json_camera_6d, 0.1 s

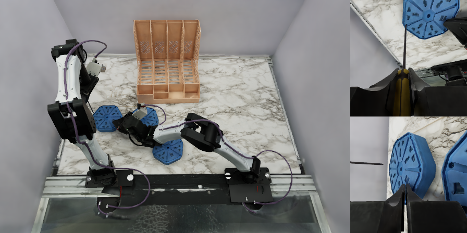R -283 26 1029, -64 -47 61, 49 36 79, 0. L -386 -76 906, -9 43 90, 92 39 -9, 17. Camera 967, 3 -48 -88
{"right": {"position": [-0.283, 0.026, 1.029], "rotation": [0.594, -0.805, 0.004, 0.487, 0.363, 0.794], "gripper": 0.000}, "left": {"position": [-0.386, -0.076, 0.906], "rotation": [0.388, -0.815, 0.431, 0.917, 0.387, -0.094], "gripper": 0.017}}

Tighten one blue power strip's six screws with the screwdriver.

{"right": {"position": [-0.282, 0.029, 1.034], "rotation": [0.580, -0.815, -0.008, 0.513, 0.358, 0.780], "gripper": 0.000}, "left": {"position": [-0.385, -0.071, 0.911], "rotation": [-0.245, -0.874, 0.419, 0.965, -0.178, 0.193], "gripper": 0.000}}
